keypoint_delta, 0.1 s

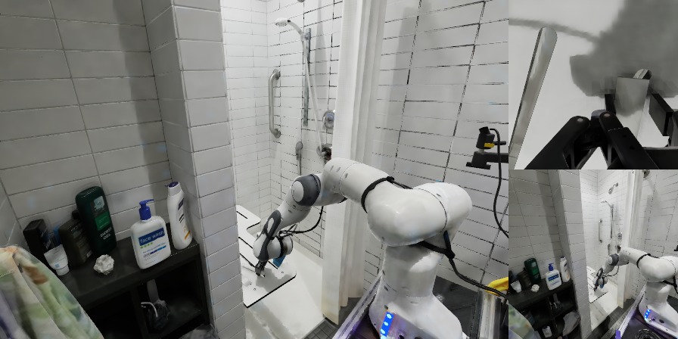R -11 940 1040, -22 97 13, -48 1 -88, 40. Camera 639, -2 34 94, 100 4 0

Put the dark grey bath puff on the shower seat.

R503457496502501504499500490
